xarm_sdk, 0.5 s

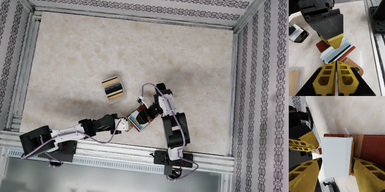R 186 -115 41, -44 63 -64, 50 -42 -76, 66. L 157 -50 65, 24 -76 -61, -97 -20 -14, 0. Camera 55 -150 1451, 18 2 -98, 11 -99 0
right.set_servo_cartesian([186.3, -115.3, 41.1, -130.2, -7.6, 41.4])
right.set_gripper_position(607)
left.set_servo_cartesian([157.1, -49.8, 65.4, -167.1, -51.6, -88.6])
left.set_gripper_position(0)

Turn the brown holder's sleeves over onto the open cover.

right.set_servo_cartesian([180.5, -117.1, 39.1, -130.0, -5.7, 41.4])
right.set_gripper_position(591)
left.set_servo_cartesian([160.5, -54.0, 62.0, -166.5, -68.3, -87.6])
